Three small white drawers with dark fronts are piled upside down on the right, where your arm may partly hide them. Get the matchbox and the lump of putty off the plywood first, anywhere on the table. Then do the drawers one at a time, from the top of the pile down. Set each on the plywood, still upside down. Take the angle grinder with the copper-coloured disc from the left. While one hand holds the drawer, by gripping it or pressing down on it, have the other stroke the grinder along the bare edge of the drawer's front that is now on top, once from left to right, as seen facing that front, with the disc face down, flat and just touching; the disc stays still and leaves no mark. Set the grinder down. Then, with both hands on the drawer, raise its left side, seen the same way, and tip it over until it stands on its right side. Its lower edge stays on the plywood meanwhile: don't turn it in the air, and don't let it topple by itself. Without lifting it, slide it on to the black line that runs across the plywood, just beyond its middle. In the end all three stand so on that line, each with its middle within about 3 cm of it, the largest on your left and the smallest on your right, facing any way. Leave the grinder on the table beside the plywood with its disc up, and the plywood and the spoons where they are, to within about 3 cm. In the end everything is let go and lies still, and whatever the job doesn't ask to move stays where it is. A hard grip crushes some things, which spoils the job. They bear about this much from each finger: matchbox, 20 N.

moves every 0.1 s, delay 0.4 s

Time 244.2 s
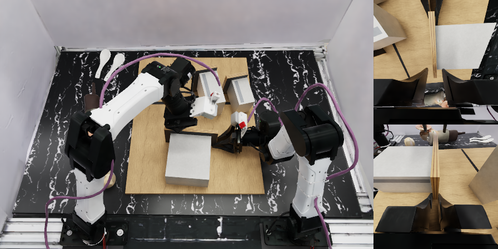C559 R520735369401512508508498600013 L496712372539592495489499401041

L503517498
L503518497
L504518497
L503516497
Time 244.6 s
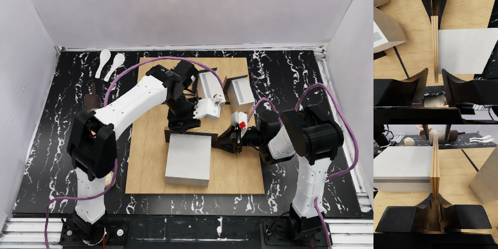C559 R520735369401512508508498600013 L498715372540591496490501400041

L502513498
L500510498
L499509497
L499509497
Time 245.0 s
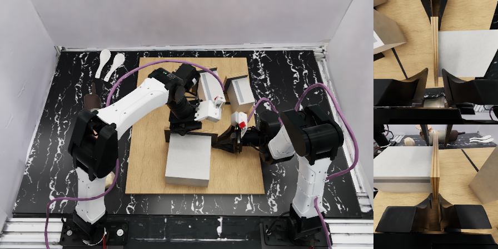C559 R520735369401512508508498600013 L499718372540591496490500400041

L499508497
L500504499
hold
hold
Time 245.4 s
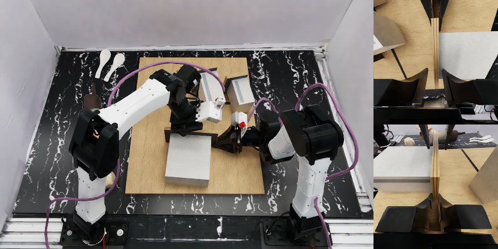C559 R520735369401512508508498600013 L499719372540591496491500400041

hold
hold
hold
R500500500500499500506 L499500499499501501460
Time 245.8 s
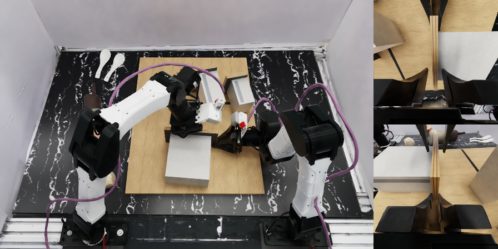C559 R520735369401512508508498600013 L499721372540592496492499400041

L499500499499501500460
L500500499499501500475
L500500500500501500489
L500500499499501500488
